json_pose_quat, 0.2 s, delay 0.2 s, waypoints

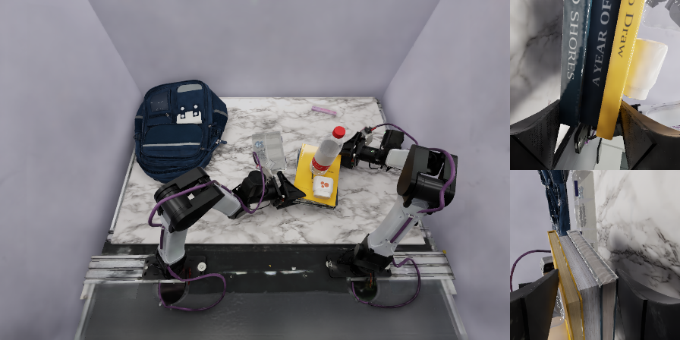R 397 -272 82, 52 80 -29, -2 -32 -95, 61. L 222 -113 73, 29 -91 -28, 3 -28 96, 59. Camera -111 43 853, 49 -1 -87, -1 -100 0
{"right": {"position": [0.397, -0.272, 0.082], "rotation": [0.557, -0.785, 0.165, -0.213], "gripper": 0.061}, "left": {"position": [0.222, -0.113, 0.073], "rotation": [0.590, 0.794, 0.100, 0.109], "gripper": 0.059}}

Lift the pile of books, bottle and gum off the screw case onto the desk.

{"right": {"position": [0.390, -0.278, 0.044], "rotation": [0.560, -0.782, 0.180, -0.207], "gripper": 0.023}, "left": {"position": [0.216, -0.117, 0.038], "rotation": [0.570, 0.807, 0.102, 0.115], "gripper": 0.021}}
